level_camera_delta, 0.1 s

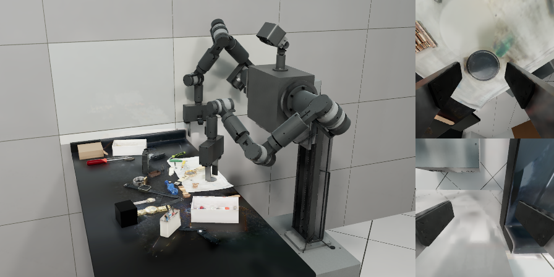R -54 772 2200, -3 100 -1, -93 -3 -36, 86. L 17 789 1704, 0 100 0, 43 0 90, 58. Camera 811, 0 34 94, 100 0 0

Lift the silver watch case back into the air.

R500500500 L500503500500500500499
